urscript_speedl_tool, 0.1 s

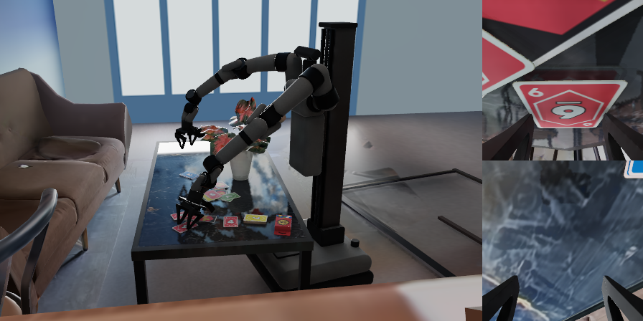R -278 707 2168, -6 100 7, -61 2 -79, 66. L -215 805 1500, -36 86 -36, 70 0 -71, 53. Camera 820, 0 34 94, 100 0 0

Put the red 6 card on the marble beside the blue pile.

speedl(in_tool([0.000, 0.000, 0.000, 0.00, 0.00, 0.00]), a=5) # right
rq_move(62) # right
speedl(in_tool([-0.049, 0.027, -0.055, 0.00, 0.00, 0.00]), a=5) # left
rq_move(114) # left
